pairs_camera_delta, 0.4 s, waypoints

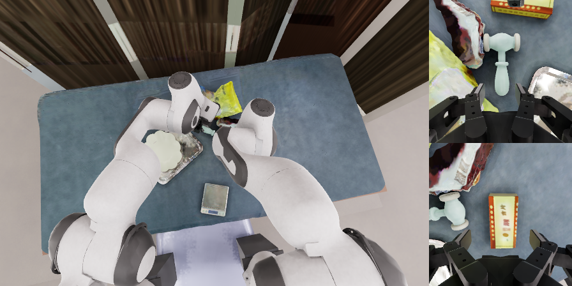R 96 19 946, -12 36 92, 82 56 -12, 85. L -44 -81 970, 17 31 94, -45 87 -20, 46. Camera 1009, 0 -23 -97

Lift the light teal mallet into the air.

R: position x=-4 y=+19 z=+55 rotation rx=+1.3 ry=+0.6 rz=+0.4 | L: position x=+12 y=+12 z=+51 rotation rx=+1.8 ry=+0.2 rz=-1.0
